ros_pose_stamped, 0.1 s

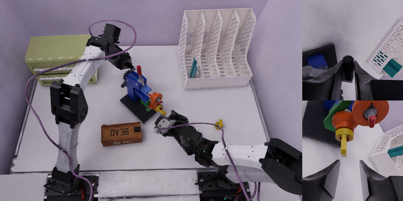R 247 -96 123, 85 47 -23, 48 -55 68, 37. L 503 82 154, 47 -24 -85, 58 -64 50, 19. Camera -165 16 952, 51 -4 -86, -4 -100 2
right_pose: {position: {x: 0.2465, y: -0.0962, z: 0.1228}, orientation: {x: 0.628, y: 0.468, z: 0.616, w: 0.085}}
right_gripper: {position: 0.0368}
left_pose: {position: {x: 0.5025, y: 0.0817, z: 0.1536}, orientation: {x: 0.888, y: 0.370, z: 0.179, w: 0.207}}
left_gripper: {position: 0.0186}

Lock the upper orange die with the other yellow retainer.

right_pose: {position: {x: 0.2354, y: -0.1504, z: 0.1116}, orientation: {x: 0.731, y: 0.431, z: 0.520, w: 0.097}}
right_gripper: {position: 0.0449}
left_pose: {position: {x: 0.5013, y: 0.0799, z: 0.1528}, orientation: {x: 0.889, y: 0.368, z: 0.178, w: 0.206}}
left_gripper: {position: 0.0000}
